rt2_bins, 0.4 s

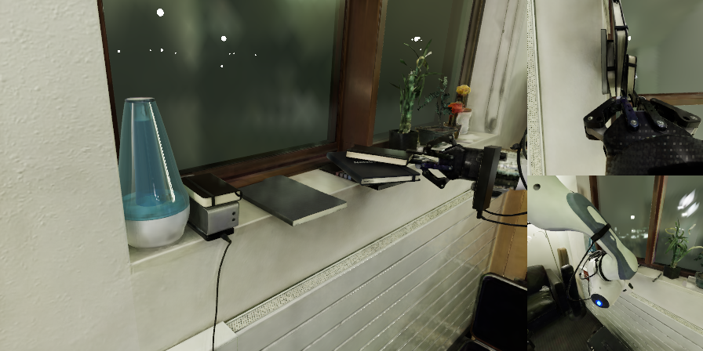R 710 -135 55, 95 30 0, 1 -3 100, 19. Camera 317 683 278, 72 -62 -31, -65 -76 0

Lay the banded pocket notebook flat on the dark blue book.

0 128 128 128 128 128 128 255
